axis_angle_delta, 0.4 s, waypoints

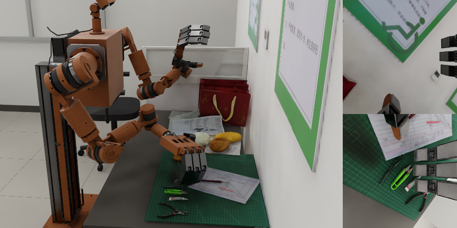R 440 -284 46, -11 9 -99, 19 98 7, 47, tips -135 -51 132, -146 -105 130, -124 -134 129, -101 -159 116. L 460 401 409, 93 2 -38, 38 -2 92, 121, tips -131 38 143, -217 178 106, -191 209 105, -162 233 93. Camera 517 -1776 866, -10 93 -34, 99 10 0

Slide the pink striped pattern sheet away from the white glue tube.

right position: 0.5 2.5 0.2; rotation: 0.16 -0.27 0.95 2.7; gripper: 4.6; thumb: 0.0 0.0 0.0; index: 0.0 0.0 0.0; ring: 0.0 0.0 0.0
left position: 0.0 0.3 0.1; rotation: 0.93 0.05 0.36 0.2; thumb: -0.1 -0.1 0.0; index: 0.1 -0.1 0.1; middle: 0.1 -0.1 0.1; ring: 0.0 0.0 0.0
